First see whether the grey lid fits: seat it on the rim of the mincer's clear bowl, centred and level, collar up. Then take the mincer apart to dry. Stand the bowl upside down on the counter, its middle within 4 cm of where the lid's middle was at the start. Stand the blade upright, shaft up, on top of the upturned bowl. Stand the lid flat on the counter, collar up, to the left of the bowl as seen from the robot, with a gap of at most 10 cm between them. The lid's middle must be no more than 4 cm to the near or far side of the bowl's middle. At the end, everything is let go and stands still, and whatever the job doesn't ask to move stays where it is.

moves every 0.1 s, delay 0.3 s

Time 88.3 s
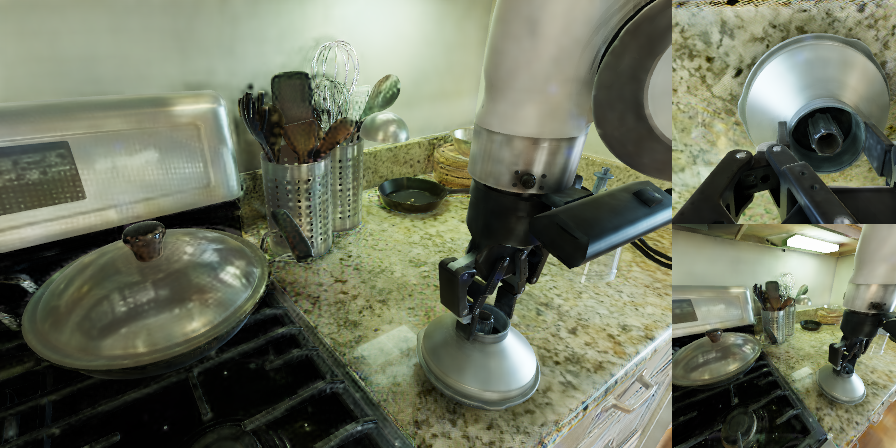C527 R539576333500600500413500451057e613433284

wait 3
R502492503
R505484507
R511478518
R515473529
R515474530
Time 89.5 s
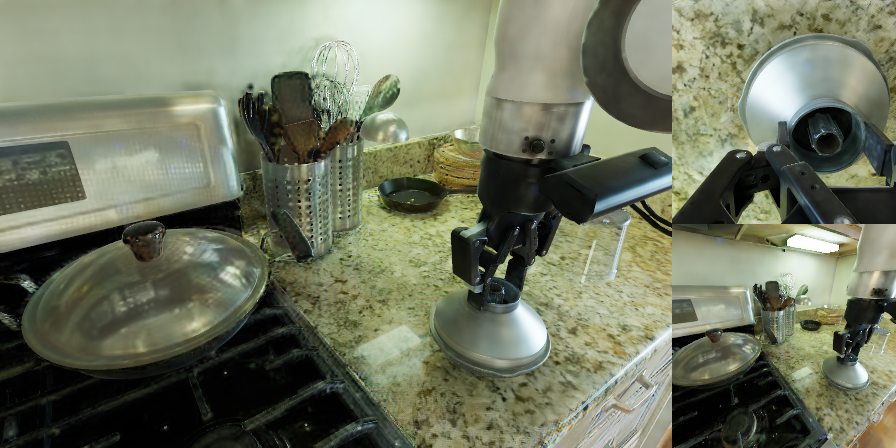C527 R544570340501600500412501453057e616432282

R522497543
R521501543
R512503531
R509508529
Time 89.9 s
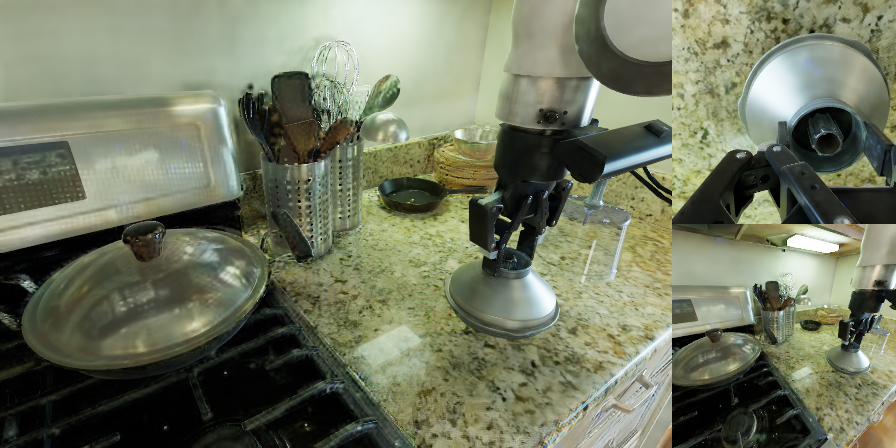C527 R552567351501600500412501453057e618432283

R507511526
R508512527
R508512527
R504509523501497500490
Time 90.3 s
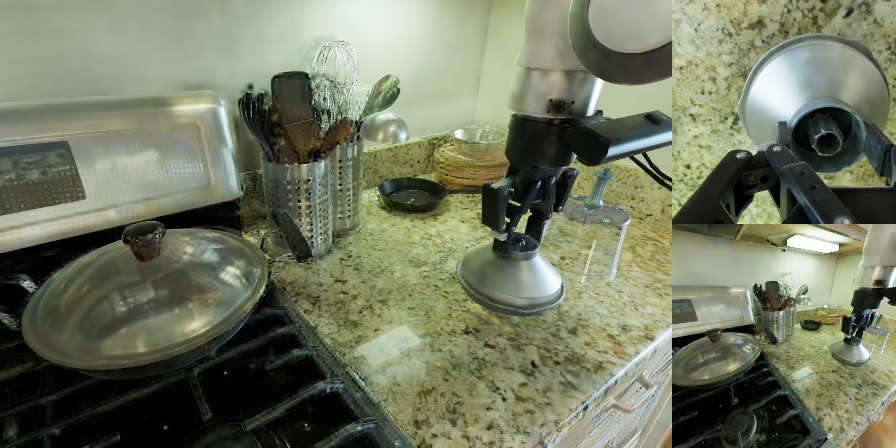C527 R558567360500600500411500454057e618432286

R501510519502497500490
R499511516502497501490
R498512514502497501490
R498513515502497501490
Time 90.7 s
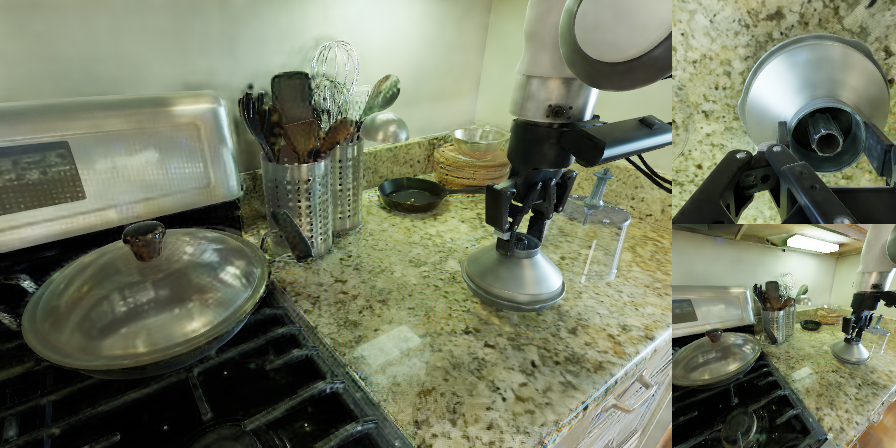C527 R561570365501600498411500454057e618433290

R498513514502497501490
R497513513502498501490
R497511513502498502490
R496509512502498502490
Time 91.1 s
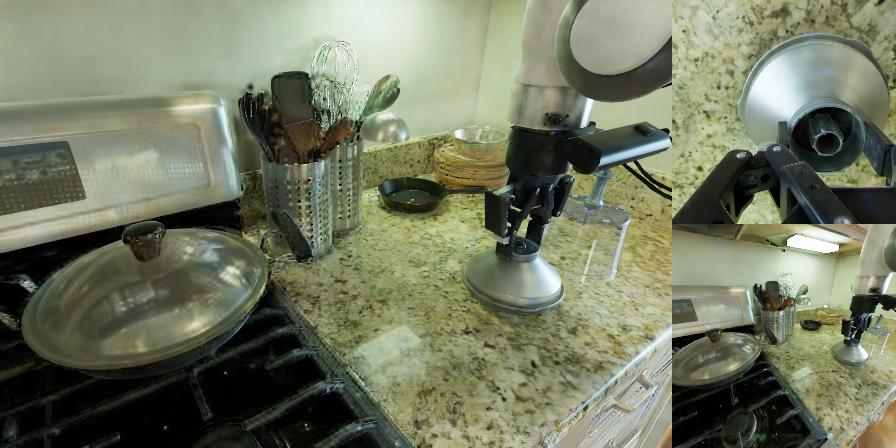C527 R562572366501600498412500453057e617434292

R496508512502498502490
R496506511503498501490
R497504511503498501490
R497503511503498501490
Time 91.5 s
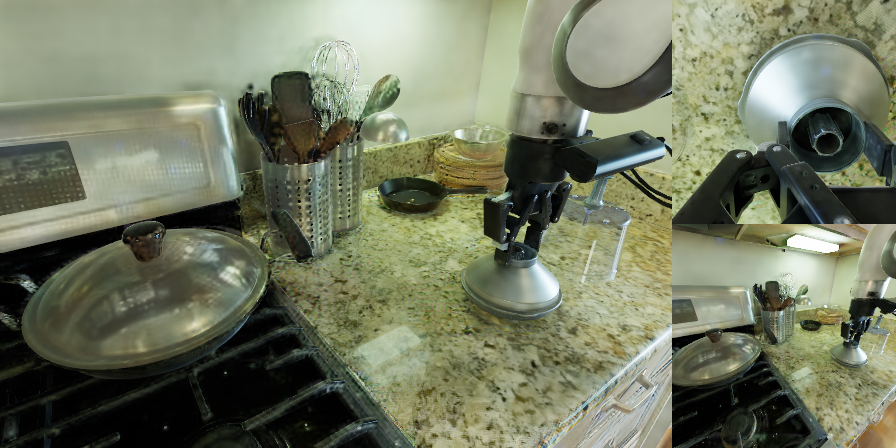C527 R562575366501600498412500453056e617435294

R497503511502499501490
R496503511502499502490
R497503509
R498503506
